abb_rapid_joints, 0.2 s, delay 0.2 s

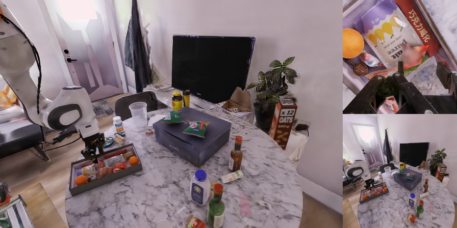R joints 53 24 -14 -146 28 170 72, 366 240 62, 1 1 -100, 86 51 1, 52. Camera 150 -427 588, 66 59 -47, 64 -76 -6
MoveAbsJ [52.5,24.2,-13.8,-145.9,27.6,169.8,71.8], vmax, fine, tool0;
g_MoveTo 51.6;

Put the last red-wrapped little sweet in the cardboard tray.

MoveAbsJ [46.0,26.4,-18.0,-128.1,23.7,152.2,64.7], vmax, fine, tool0;
g_MoveTo 51.4;
